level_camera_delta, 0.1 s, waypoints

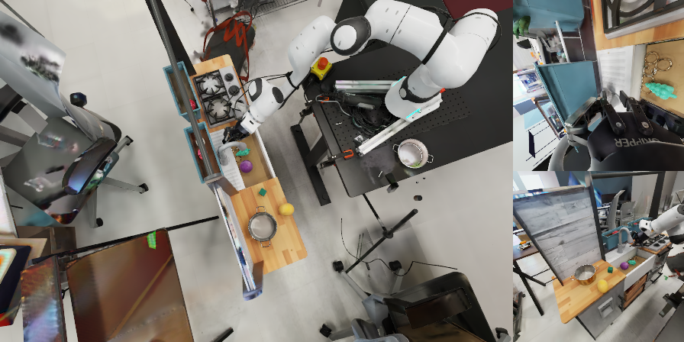R -133 1176 381, -65 68 -35, 68 72 13, 37. Camera 1244, 0 98 20, 100 0 0

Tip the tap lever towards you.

R505495488499497500499
